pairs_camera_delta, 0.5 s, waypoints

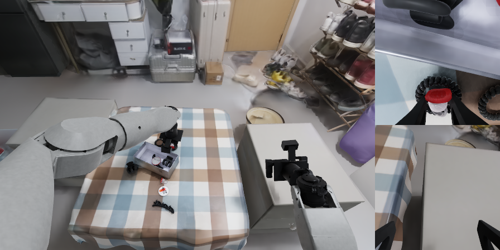R 346 135 696, 8 -20 98, 99 -9 -10, 89. L -77 102 944, -2 67 74, -98 -15 12, 26. Base. Camera 783, 2 -68 -73

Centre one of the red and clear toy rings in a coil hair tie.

R: position x=+0 y=+0 z=+0 grip=-1 | L: position x=+0 y=+2 z=+0 rotation rx=-0.1 ry=+0.0 rz=+0.0 grip=+15 | base forward=+0 left=+0 turn_left=+0.0
